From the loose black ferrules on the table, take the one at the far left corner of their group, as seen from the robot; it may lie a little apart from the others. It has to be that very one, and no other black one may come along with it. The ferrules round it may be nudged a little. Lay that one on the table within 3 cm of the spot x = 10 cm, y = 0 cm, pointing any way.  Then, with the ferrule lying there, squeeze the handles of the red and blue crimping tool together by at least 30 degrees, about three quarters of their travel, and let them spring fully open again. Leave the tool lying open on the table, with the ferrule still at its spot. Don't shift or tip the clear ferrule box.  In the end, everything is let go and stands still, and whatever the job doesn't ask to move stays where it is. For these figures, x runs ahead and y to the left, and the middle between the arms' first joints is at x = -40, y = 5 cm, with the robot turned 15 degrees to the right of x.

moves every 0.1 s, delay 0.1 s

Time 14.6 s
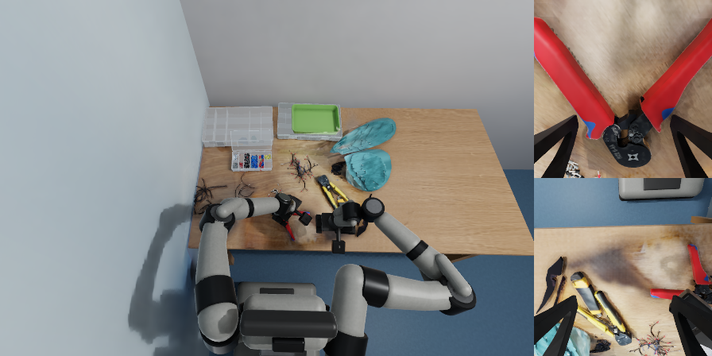C563 R559758324503600499400503505089e616694264 L518796352500600499442500418089e463689311

L501507500
L503506500
L503505499
L500504500500501500460
L498503501500500500460
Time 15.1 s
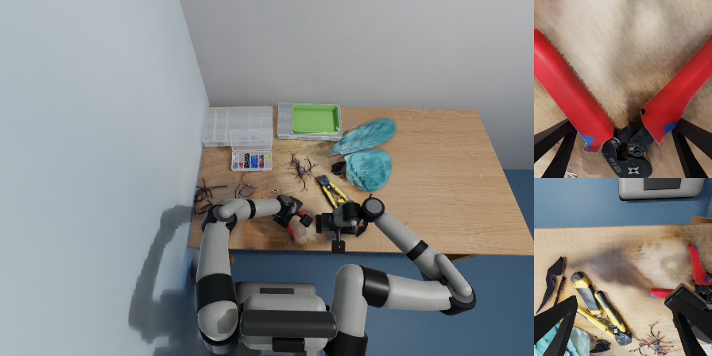C563 R559758324503600499400503505089e616694264 L520798351501600499442500419077e464691311

L497502501500500500471
L497502500500500501487
L498502500500500501486
L498502500500500500486
L497502500
L498502499
L499502499
L499502499
L499502499
L499502499
L499502499
L499502499
L499502499500500500528
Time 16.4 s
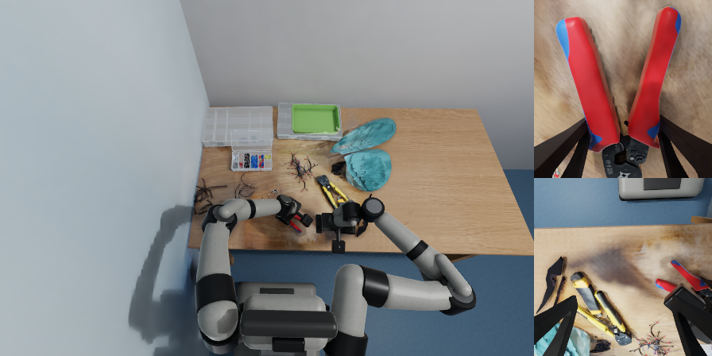C563 R559758324503600499400503505089e616694264 L520798351501600500441500419062e464691311

L499502499500500500528
L499501500500500500522
hold
hold
hold
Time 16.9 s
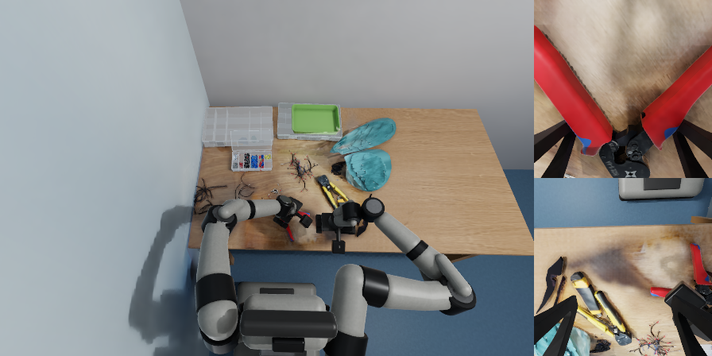C563 R559758324503600499400503505089e616694264 L520799351501600499441500419089e464691311

hold
L498493502
L496486504
L492469507
L492457508
L492455509
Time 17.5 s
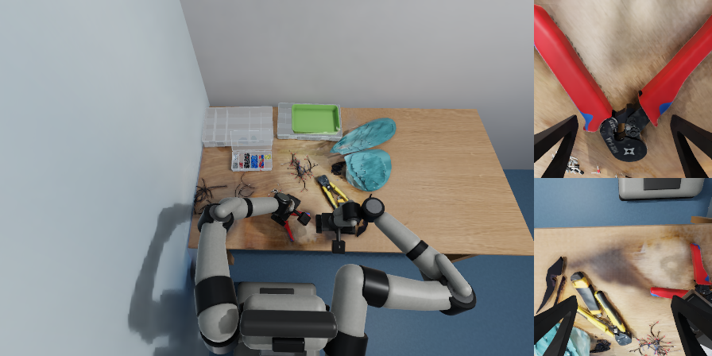C563 R559758324503600499400503505089e616694264 L517792352500600500441500419089e462687311

L489462510
L493479504
L498491501
L502498497
L503499496
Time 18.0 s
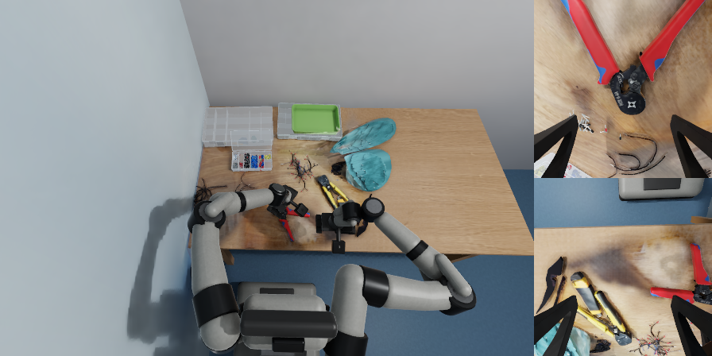C563 R559758324503600499400503505089e616694264 L513780356500600502442501419089e458677309

L503500496
L503500497
L502499498
L501499499
hold
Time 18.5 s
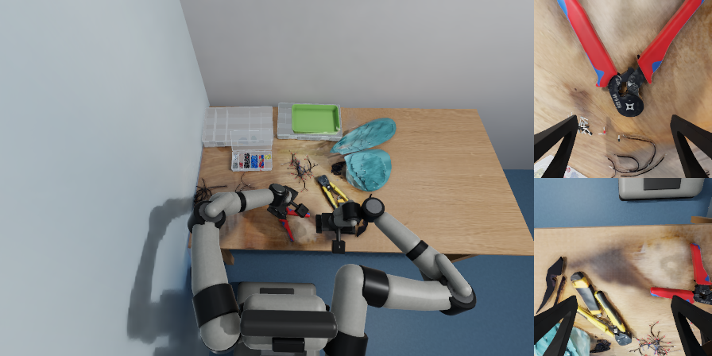C563 R559758324503600499400503505089e616694264 L513781356500600501442500419089e458677309

hold
hold
hold
hold
hold
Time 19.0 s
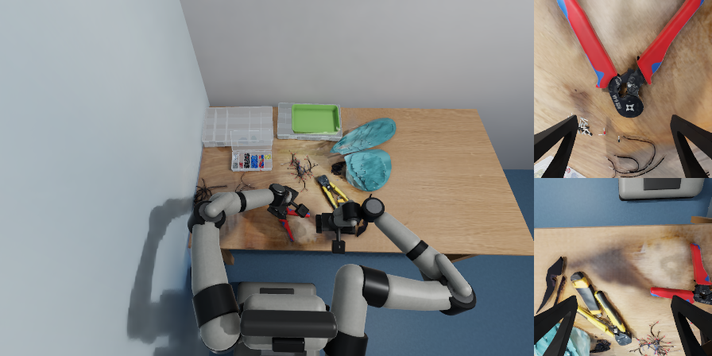C563 R559758324503600499400503505089e616694264 L514780356500600500442500419089e458677309

hold
hold
hold
hold
hold
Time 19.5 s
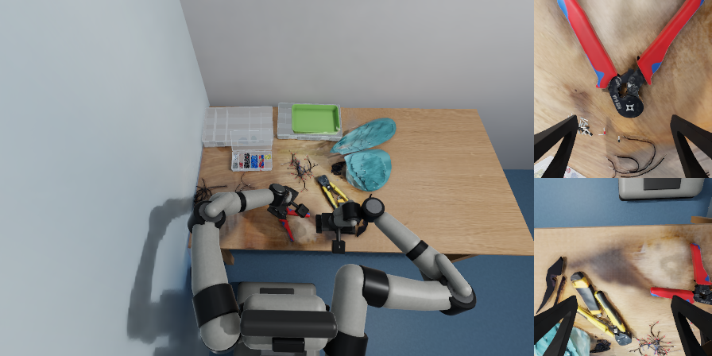C563 R559758324503600499400503505089e616694264 L514780356500600500442500419089e458677309

hold
hold
hold
hold
hold
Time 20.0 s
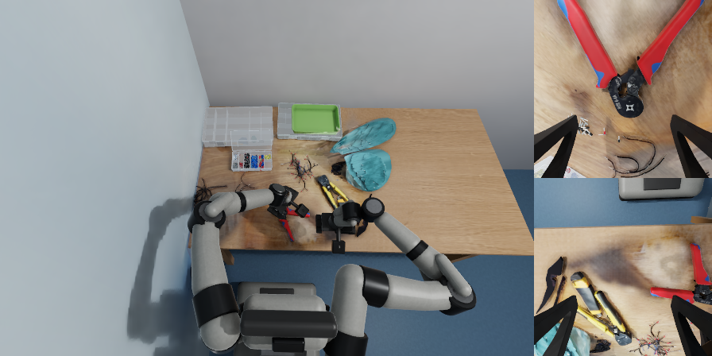C563 R559758324503600499400503505089e616694264 L514780356500600500442500419089e458677309

done
